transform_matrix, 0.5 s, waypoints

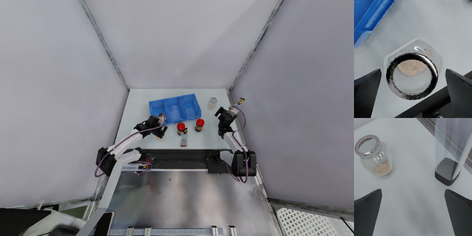R 333 -368 169, 86 -43 -25, -48 -86 -16, 88. L 196 170 116, 46 -32 -82, -58 -82 0, 88. Camera -196 20 977, 52 1 -86, 1 -100 0
right matrix: 0.147 -0.480 0.865 0.333 -0.261 -0.862 -0.434 -0.368 0.954 -0.162 -0.253 0.169; gripper: 0.088
left matrix: 0.673 -0.576 0.464 0.196 -0.477 -0.817 -0.324 0.170 0.566 -0.003 -0.825 0.116; gripper: 0.088

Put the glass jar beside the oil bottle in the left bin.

right matrix: 0.147 -0.481 0.865 0.333 -0.261 -0.862 -0.435 -0.368 0.954 -0.162 -0.252 0.169
left matrix: 0.681 -0.572 0.457 0.194 -0.476 -0.820 -0.316 0.172 0.556 -0.002 -0.831 0.105
